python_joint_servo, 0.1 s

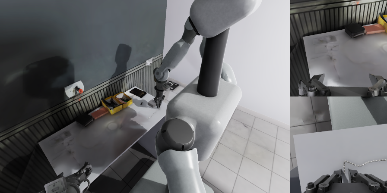R joints 73 63 -141 117 -4 19 -26, 359 -234 12, 0 0 -100, 12 99 0, 15. L joints 135 -49 -112 -122 -51 35 50, 285 456 205, 73 -31 -61, -37 -93 3, 89. Camera -103 470 796, 51 -59 -63, -76 -66 1
right.servo_j([1.274, 1.093, -2.463, 2.040, -0.065, 0.324, -0.455])
right.gripper.move(0.015)
left.servo_j([2.357, -0.851, -1.960, -2.129, -0.898, 0.617, 0.874])
left.gripper.move(0.089)

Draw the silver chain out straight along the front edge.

right.servo_j([1.265, 1.092, -2.463, 2.038, -0.068, 0.316, -0.454])
right.gripper.move(0.014)
